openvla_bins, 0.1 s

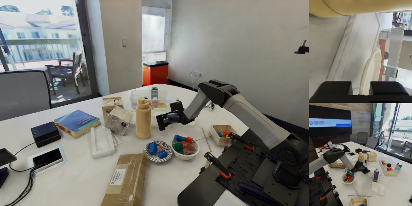R 85 92 1019, -51 11 85, -26 -96 -4, 3. Camera 621, 3 -89 -46

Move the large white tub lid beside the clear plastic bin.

127 131 131 125 129 126 7
